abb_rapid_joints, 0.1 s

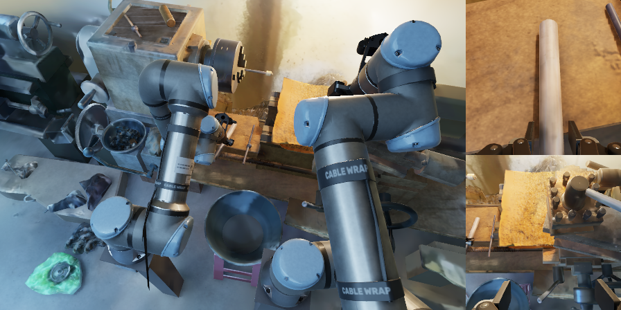R joints -72 -53 -113 -78 81 16, 370 -313 420, 47 -1 -88, 0 -100 2, 88. L joints -89 -149 -114 18 85 11, 617 112 -199, 42 -7 -91, -18 -98 0, 39. Camera -215 -136 960, 55 13 -83, 24 -97 0
T_ROB_R: MoveAbsJ [-71.7,-52.8,-112.8,-77.9,80.7,15.5], vmax, fine, tool0;
T_ROB_R: g_MoveTo 87.5;
T_ROB_L: MoveAbsJ [-88.5,-149.3,-114.1,18.1,85.1,10.9], vmax, fine, tool0;
T_ROB_L: g_MoveTo 39.1;

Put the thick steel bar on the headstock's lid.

T_ROB_L: MoveAbsJ [-88.6,-149.9,-113.5,18.0,85.1,10.7], vmax, fine, tool0;
T_ROB_L: g_MoveTo 35.1;
